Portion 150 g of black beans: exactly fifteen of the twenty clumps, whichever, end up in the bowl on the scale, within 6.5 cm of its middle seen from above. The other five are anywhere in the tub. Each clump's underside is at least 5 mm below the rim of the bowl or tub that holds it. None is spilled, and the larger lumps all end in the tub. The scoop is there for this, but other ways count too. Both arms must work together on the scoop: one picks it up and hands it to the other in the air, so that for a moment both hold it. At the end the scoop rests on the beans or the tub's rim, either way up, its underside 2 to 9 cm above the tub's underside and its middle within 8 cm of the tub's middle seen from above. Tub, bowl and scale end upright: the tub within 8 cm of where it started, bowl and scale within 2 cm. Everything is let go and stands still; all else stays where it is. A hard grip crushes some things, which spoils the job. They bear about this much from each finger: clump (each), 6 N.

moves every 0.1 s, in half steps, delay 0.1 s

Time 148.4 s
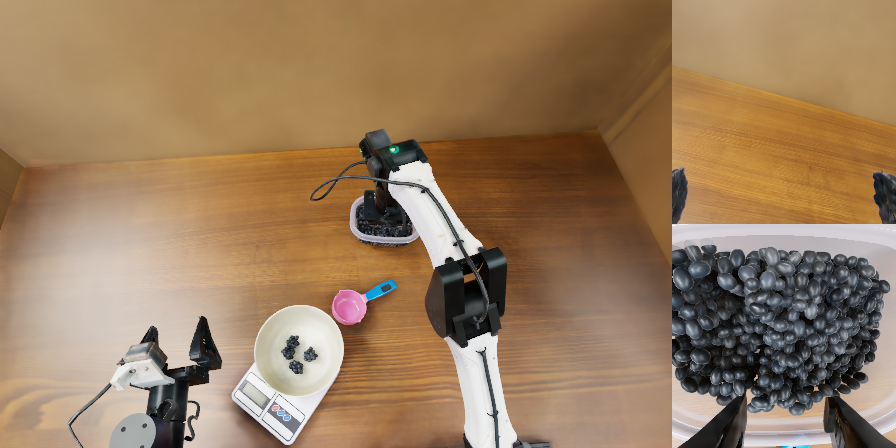C562 R525701355507599508600494495033 L429674294490508599596475512090

R511540489492500498500
R511542487492500498500
R511544489492502498500
R511542487492500498500
R511542489492500498500
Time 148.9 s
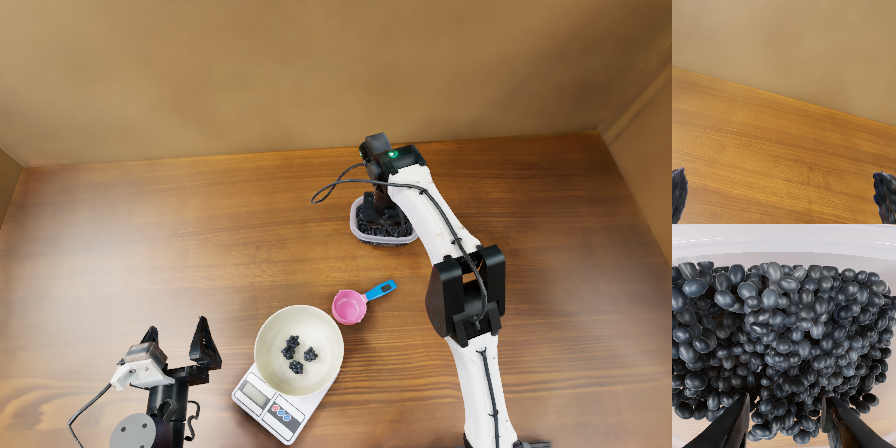C562 R525704357506599510600494495032 L429674294490508599596475512090

R511542487492500498500
R511542487492500498500
R511542485490500497500
R511538485490500497500
R511538487492500498500
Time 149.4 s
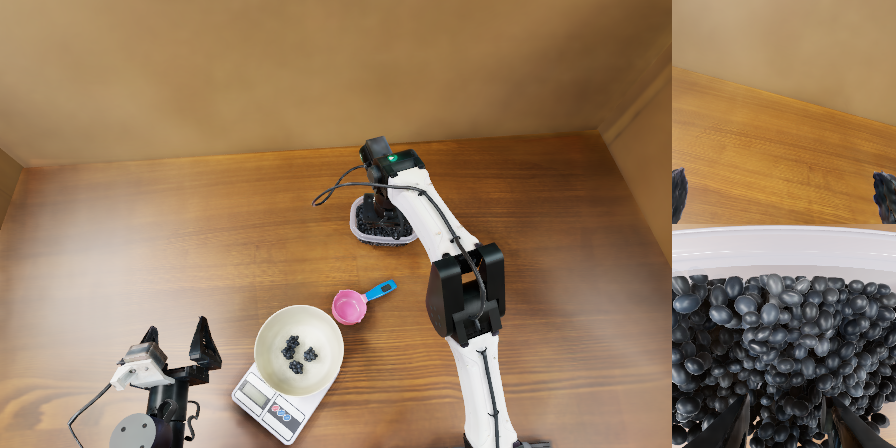C562 R525707358506599512600495494032 L429674294490508599596475512090

R509538486492500498500
R509536482490500495500
R507532484490500497500
R501532482490498497500
R495532482490498497500
R489530481490496497500
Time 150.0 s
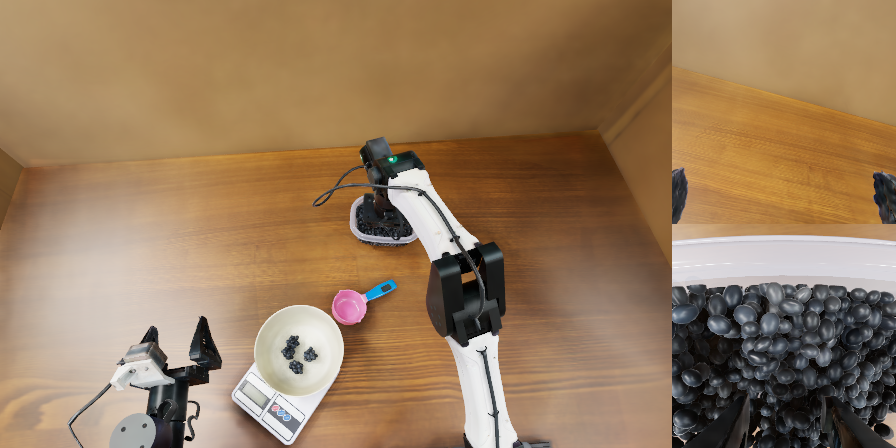C562 R525709359506599512600495494032 L429674294490508599596475512090

R489530481492496498500
R489526483492498498500
R489524481492498498500
R489524481490498497500
R489524481490498497500
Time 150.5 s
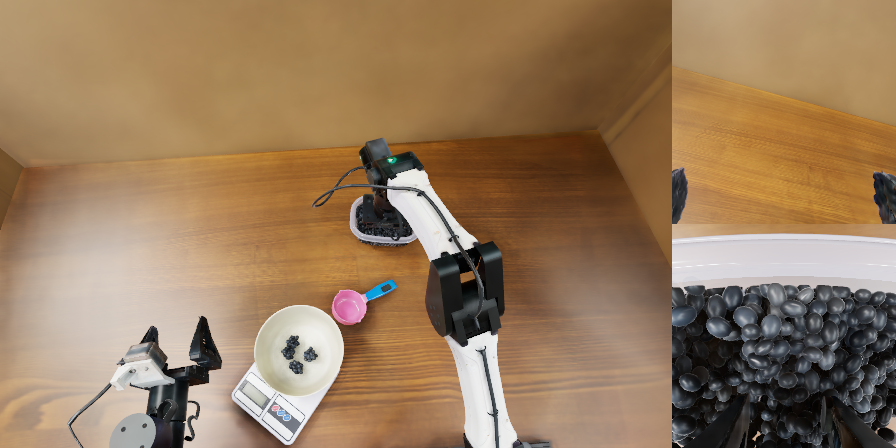C562 R525709359506599512600495494032 L429674294490508599596475512090

R491522483492498498500
R491518485494498498500
R491514485494498498500
R493514486494498498500
R497514488
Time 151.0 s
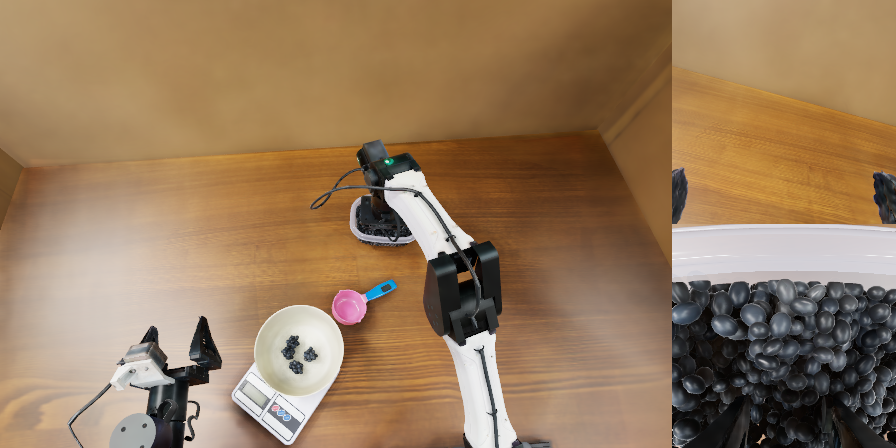C562 R524711358506599511600494495032 L429674294490508599596475512090

R500510492
R502508494
R502506494
R504506494
R504506494
R502504496
hold
